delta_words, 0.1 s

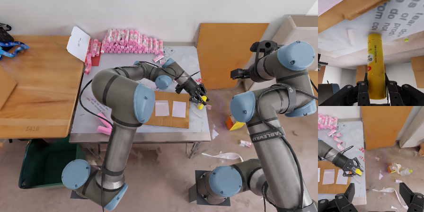R 368 629 500, 3 88 48, 100 -1 -5, 88. L 291 949 577, 73 50 -46, 54 0 84, 29. Camera 1037, 2 87 50, 100 -2 0

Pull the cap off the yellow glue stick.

L up 17 tipaway 0 close 29
